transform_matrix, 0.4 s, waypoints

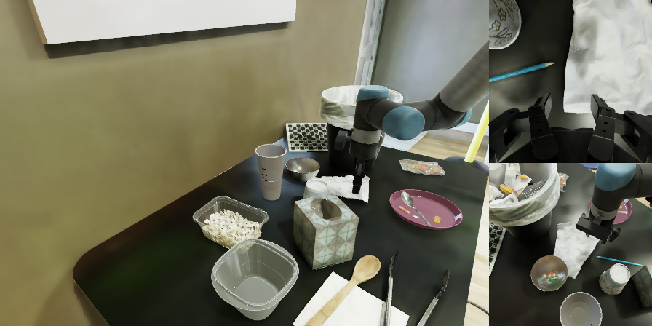R 489 -169 67, 0 0 -100, 34 -94 0, 50. Camera 207 598 553, 63 -62 -47, -71 -70 -4
matrix: 0.939 0.345 -0.004 0.489 0.345 -0.939 0.001 -0.169 -0.004 -0.002 -1.000 0.067; gripper: 0.050

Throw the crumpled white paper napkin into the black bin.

matrix: 0.955 0.297 -0.004 0.553 0.297 -0.955 0.001 -0.151 -0.004 -0.002 -1.000 0.059
